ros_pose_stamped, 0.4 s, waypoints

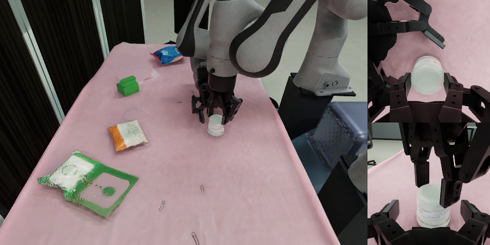R 411 60 36, -20 94 -28, 98 21 0, 85. L 412 77 64, 0 0 -100, -76 66 0, 46. Camera 481 653 507, 5 -77 -64, -100 -6 0
right_pose: {position: {x: 0.4108, y: 0.0604, z: 0.0357}, orientation: {x: -0.502, y: -0.622, z: -0.379, w: 0.465}}
right_gripper: {position: 0.0850}
left_pose: {position: {x: 0.4124, y: 0.0770, z: 0.0640}, orientation: {x: -0.415, y: 0.910, z: -0.001, w: 0.000}}
left_gripper: {position: 0.0459}

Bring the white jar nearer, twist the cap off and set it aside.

right_pose: {position: {x: 0.4127, y: 0.0680, z: 0.0252}, orientation: {x: -0.510, y: -0.619, z: -0.379, w: 0.461}}
left_pose: {position: {x: 0.4124, y: 0.0770, z: 0.0641}, orientation: {x: -0.415, y: 0.910, z: -0.001, w: 0.001}}
left_gripper: {position: 0.0061}
